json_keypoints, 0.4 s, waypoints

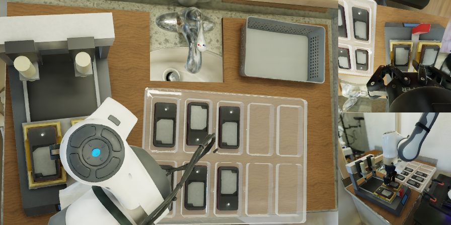R 415 227 97, -1 1 -100, -18 98 1, 70. Camera 435 236 868, 8 -23 -97, 6 -97 23
{"arm": {"points": [415.9, 225.1, 217.0, 423.2, 182.7, 96.4, 406.8, 270.8, 97.7]}}

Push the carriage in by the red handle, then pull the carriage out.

{"arm": {"points": [357.1, 237.0, 269.6, 363.7, 199.8, 149.5, 349.5, 274.6, 149.7]}}
